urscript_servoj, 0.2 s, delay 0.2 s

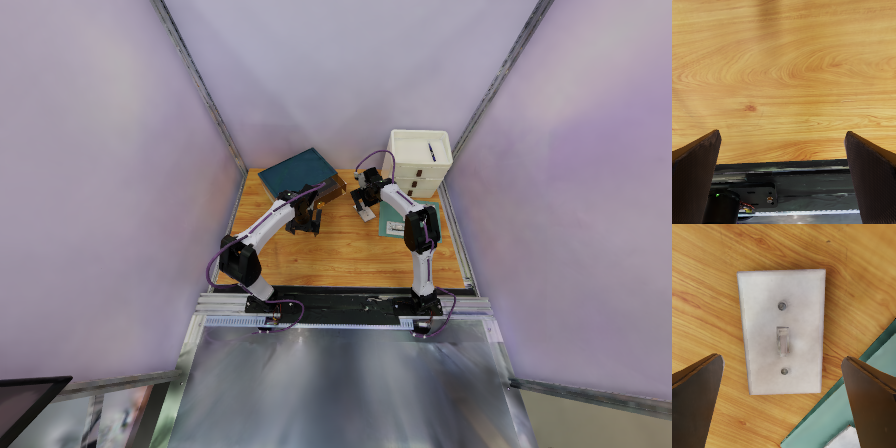R joints 22 124 103 -41 -4 -6, 465 -108 77, 42 24 -87, 49 -87 0, 85. L joints -28 92 81 -66 -6 -22, 272 168 145, 24 -1 -97, -8 -100 -1, 85. Camera -158 25 954, 50 1 -86, 2 -100 0
servoj([0.3851, 2.1564, 1.8028, -0.7088, -0.0671, -0.1033]) # right
rq_move(2) # right
servoj([-0.4859, 1.6103, 1.4076, -1.1435, -0.1028, -0.3863]) # left
rq_move(0) # left

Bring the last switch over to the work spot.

servoj([0.3842, 2.1629, 1.8074, -0.7203, -0.0685, -0.1073]) # right
rq_move(0) # right
